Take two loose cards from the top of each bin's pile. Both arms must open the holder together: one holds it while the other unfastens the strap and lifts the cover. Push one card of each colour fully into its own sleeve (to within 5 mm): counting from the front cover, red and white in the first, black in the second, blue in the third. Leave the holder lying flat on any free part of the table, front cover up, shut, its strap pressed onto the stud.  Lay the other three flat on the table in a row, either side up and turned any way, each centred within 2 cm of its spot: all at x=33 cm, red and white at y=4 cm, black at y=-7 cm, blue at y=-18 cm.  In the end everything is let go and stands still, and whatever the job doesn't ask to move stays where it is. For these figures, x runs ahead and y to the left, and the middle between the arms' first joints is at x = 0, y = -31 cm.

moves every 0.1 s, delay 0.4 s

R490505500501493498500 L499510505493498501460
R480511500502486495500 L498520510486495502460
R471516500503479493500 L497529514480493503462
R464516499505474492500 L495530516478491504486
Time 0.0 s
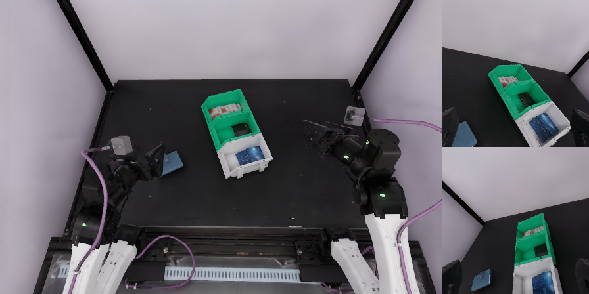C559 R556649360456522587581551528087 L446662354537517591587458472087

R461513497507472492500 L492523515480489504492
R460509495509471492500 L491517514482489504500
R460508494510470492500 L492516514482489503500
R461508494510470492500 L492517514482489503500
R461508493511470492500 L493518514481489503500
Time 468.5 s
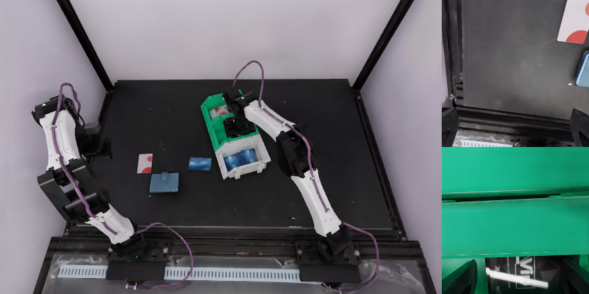C559 R508736410494598521597501523064 L392699359501600499599499517087

hold
hold
hold
hold
R500502500
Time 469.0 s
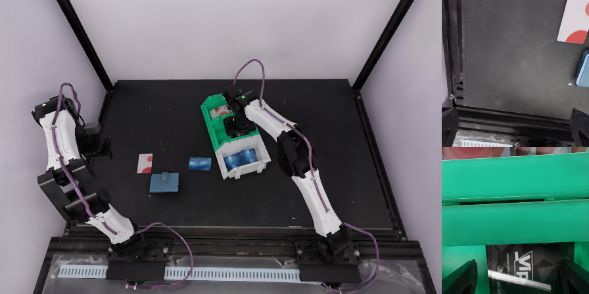C559 R508734411494597522597501523064 L392699359501600499599499517087

R500502499
R500502499
R500502499
R501502499
R501502499
R500502499
R500502499
R500502499
R501502499
R501502499
R501502499
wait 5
R500501500500500499500
R500502500500499498500
R501503500501499497500
R502504501501498496500
R502505501500499496500
R501507500500499497500
R500508500
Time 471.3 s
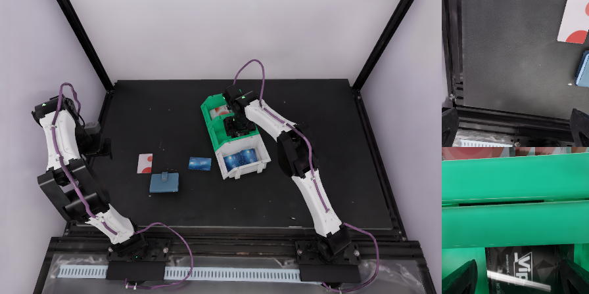C559 R509734411494597523597500523064 L392699359501600499599499517087

R500509500
R500509500
R500509499
R500509499
R500509499
R500509498
R500509498
R500509498
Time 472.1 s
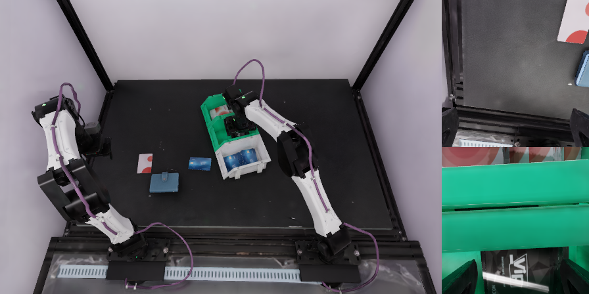C559 R509734411496597524597499523064 L392699359501600499599499517087

R500509498
R500509498
R500508498
R501506498
R501503499
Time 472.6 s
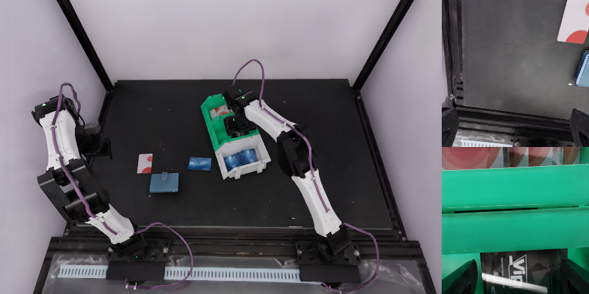C559 R509734412497597525597498523064 L392699359501600499599499517087

hold
hold
hold
R501497500
R501495500
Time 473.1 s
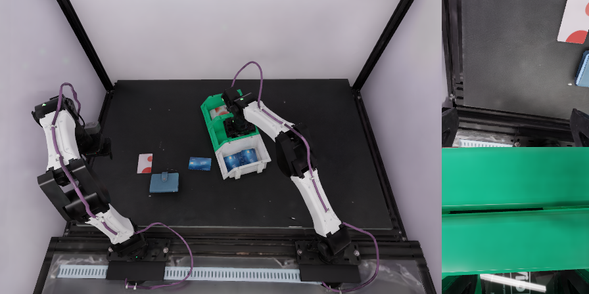C559 R509737411497597524597497524064 L392699359501600499599499517087

R501495500
R501495500
R501495500
R501495500
R501495500500500500493
R500495500500500500493
R499495501500500501495
R498495502
R498496503
R498498501
R498498501
R498498501
R499499501
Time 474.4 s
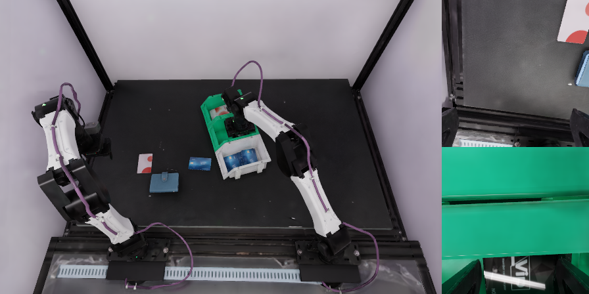C559 R509736411498597523597497524057 L392699359501600499599499517087

R499499501
R499499501
R499499501
R499499501
R499499501
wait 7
R500501499
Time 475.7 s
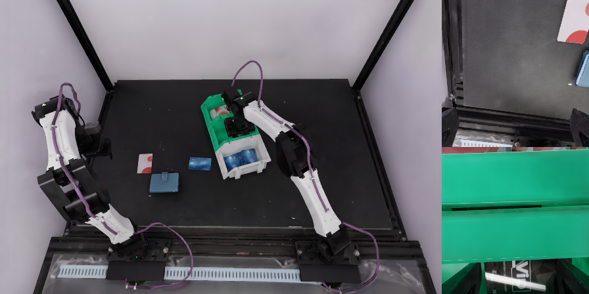C559 R509736411497597523597497524057 L392699359501600499599499517087

R500502499
R501502499
R501502499
R501502499
hold
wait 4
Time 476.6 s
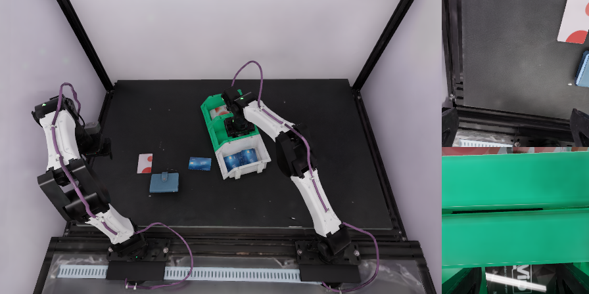C559 R509736411497597523597497524057 L392699359501600499599499517087

R501502499
R501502499
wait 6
R500500500500500499495
R500500500500500499495
R500500500500500500495
R501500500500500500495
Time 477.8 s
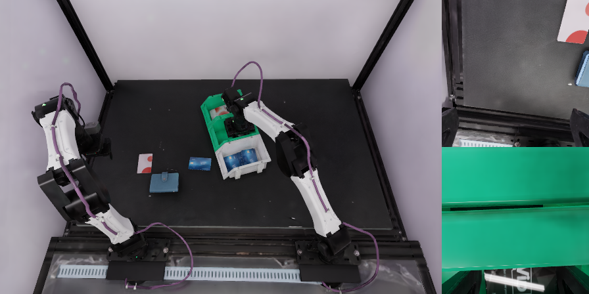C559 R509737411497597523597497524057 L392699359501600499599499517087

R501500500500500499495
R500501500500500499495
R500497500500500500509
R501493500
R500485500
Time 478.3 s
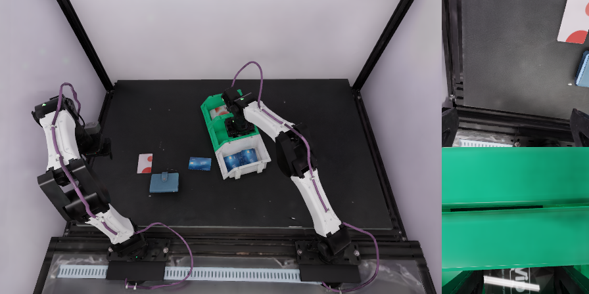C559 R509737411497597524597497524053 L392699359501600499599499517087

R499478500
R498470500
R497466501
R499476499
R501487497
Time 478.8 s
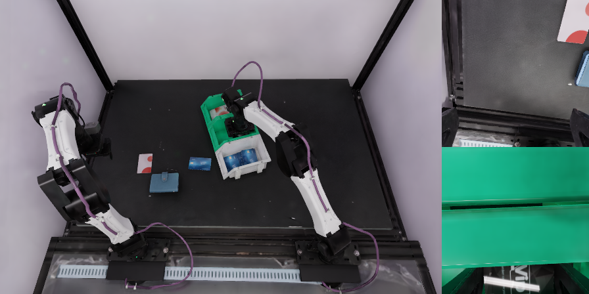C559 R509736411497597523597497524053 L392699359501600499599499517087

R501496497
R500497498
R499497500
R499496501
R498497502
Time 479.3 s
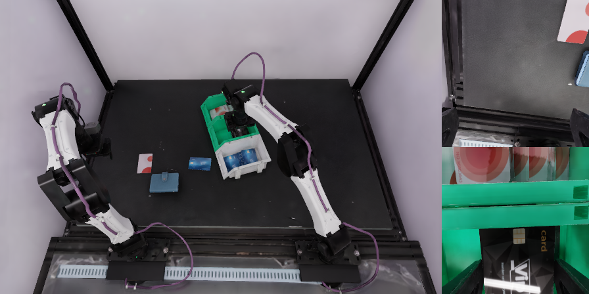C559 R509727411497597524597497524053 L392699359501600499599499517087

R499499501
hold
R500505499
R500505499
R500505499
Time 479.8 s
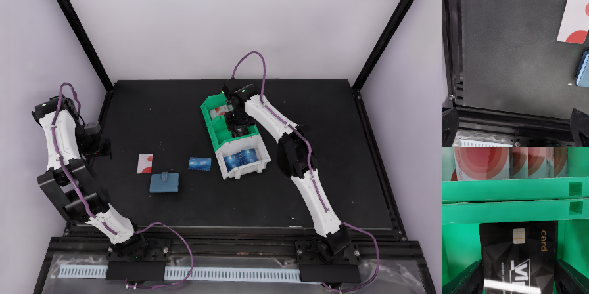C559 R509726411497597524597497524053 L392699359501600499599499517087

R500505499
R500504499
R500504499
R500504499
R500503499
R500502499
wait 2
R502491495499500499500
R504481491498500498500
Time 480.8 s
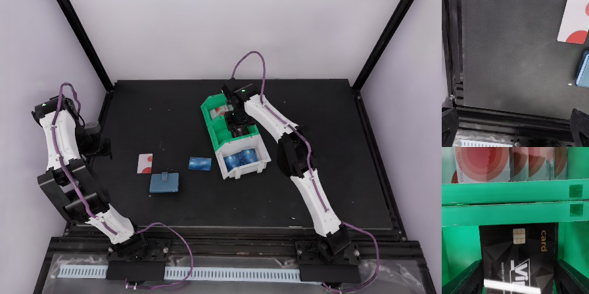C559 R509726411497597524597497524053 L392699359501600499599499517087

R503470492499500499500
R500460495502500501500
R491461497505497503500
R484468496506494505500
R471474492507487507500
R459475489510480509500
R466474493510482509500
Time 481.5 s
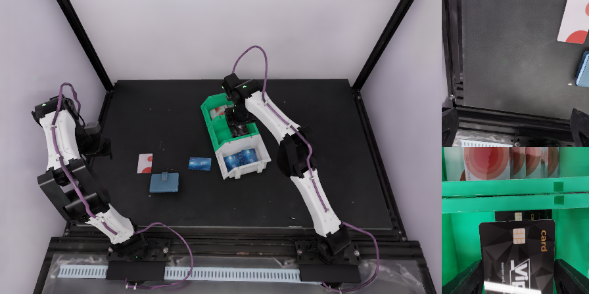C559 R509720410497597524597497524053 L392699359501600499599499517087

R463472491510479510500
R462473489510478510500
R460477484509475509500
R455479481509472509500
R451478480509471511500
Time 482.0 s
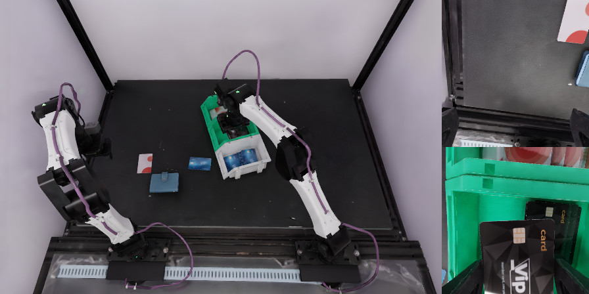C559 R501720405492597524593499537053 L392699359501600499599499517087

R451480480509470511500
R452480480509470512500
R450479480509470512500
R448479479509470513500
R447479479509469513500
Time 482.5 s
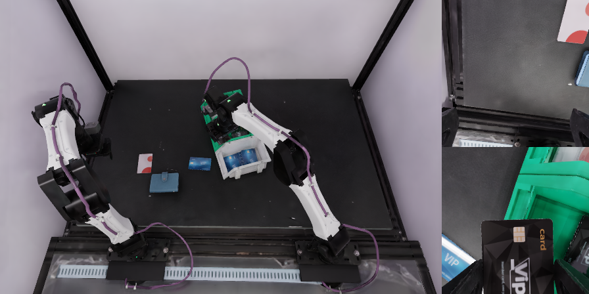C559 R488721398480595524579501561053 L392699359501600499599499517087

R448482481509469513500
R449485482509470512500
R448489484509470513500
R447492484508470512500
R450497484507469512500
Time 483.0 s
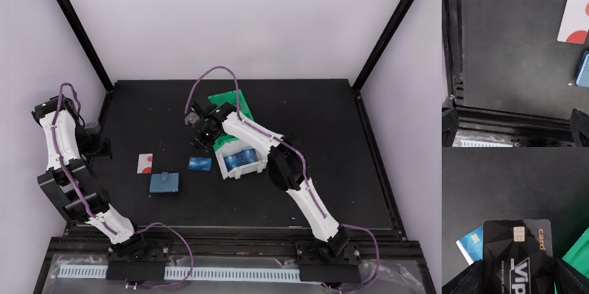C559 R472721389465592519555504583053 L392699359501600499599499517087

R453499485507469512500
R461507485505477509500
R466514488503484507500
R471520491502490505500
R474519495502493505500
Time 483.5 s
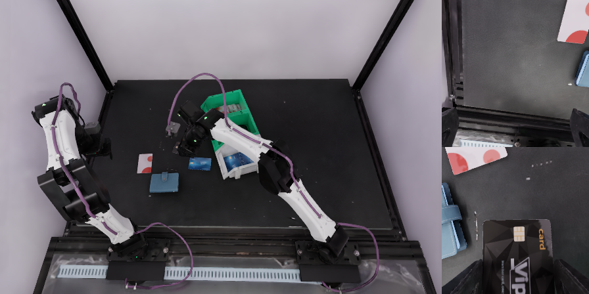C559 R455722382451586512525501597053 L392699359501600499599499517087

R480514498502495505500
R482507502503496506500
R483501505504497508500
R483496505504497508500
R484497504504497508500
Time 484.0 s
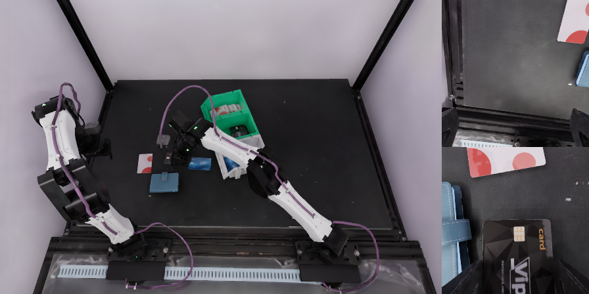C559 R447733378449586504511502599053 L392699359501600499599499517087

R488501501502497506500
R489503500502497505500
R491506499501497504500
R491508498501497504500
R492510498501497503500
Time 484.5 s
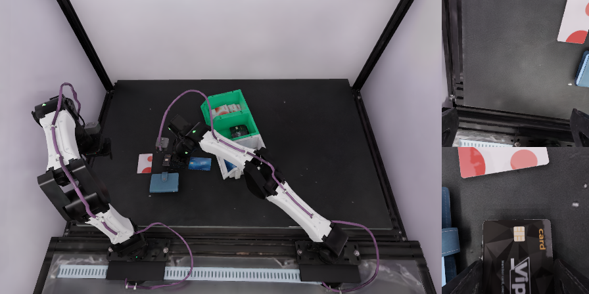C559 R444737379447585506511500599053 L392699359501600499599499517087

R492507498501497503500
R492502499501497504500
R493502498501497503500
R494502498500497503500
R494502498500497503500
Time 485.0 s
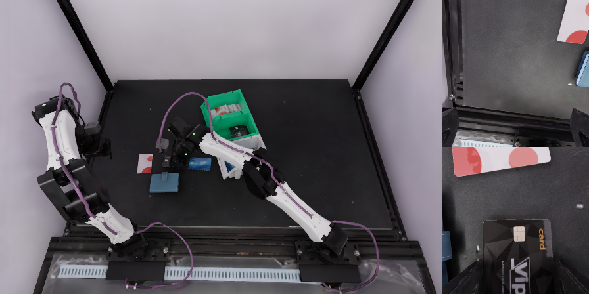C559 R444739379447584506511499599053 L392699359501600499599499517087

R494502498500497503500
R495502497500498502500
R497502497
R498502497
R499502497
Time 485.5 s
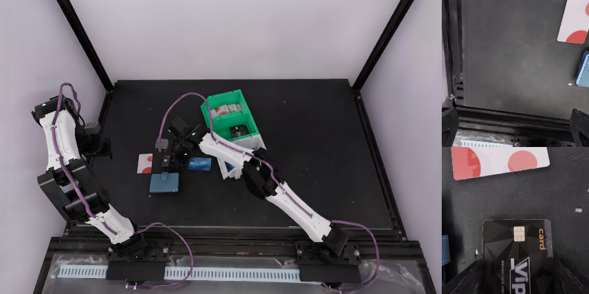C559 R443739379445583507511499599053 L392699359501600499599499517087

R500502498
R501502498
R501502499
R501502499
R502502499
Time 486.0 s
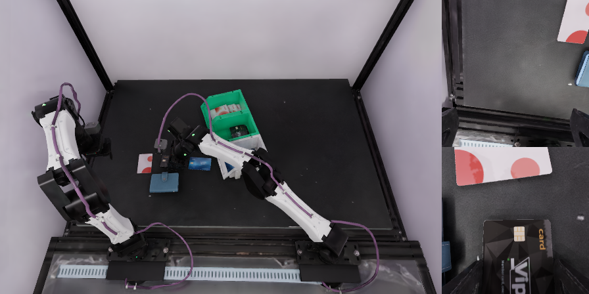C559 R442739379444582506509499600053 L392699359501600499599499517087

R502502499
R502502499
R502502499
R501502499
R501502499
R501502499
R501502499
R501502499
R501501499
R501502499
R501502499500500500514
R501501499500500500508
R502502500
R504502501
R505502501
